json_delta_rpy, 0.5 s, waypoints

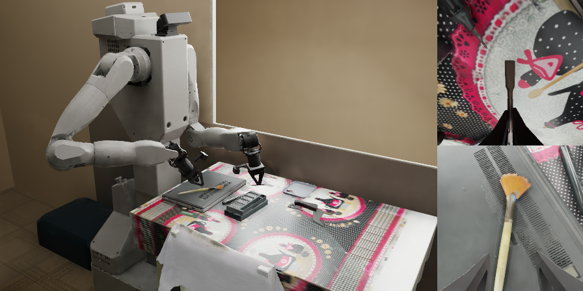R 310 -69 81, 24 55 -80, 88 -47 -5, 44. L 503 133 49, 20 9 -98, -67 74 -7, 4. Camera 1354 -1455 888, -53 78 -34, 83 56 0

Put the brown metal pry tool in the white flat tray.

{"right": {"position": {"x": 27.5, "y": -76.2, "z": -6.9}, "rotation": {"roll": -10.6, "pitch": 3.8, "yaw": 18.0}, "grip": 0.84}, "left": {"position": {"x": 42.7, "y": 30.2, "z": 3.1}, "rotation": {"roll": -2.1, "pitch": -1.8, "yaw": 21.3}, "grip": 0.00}}
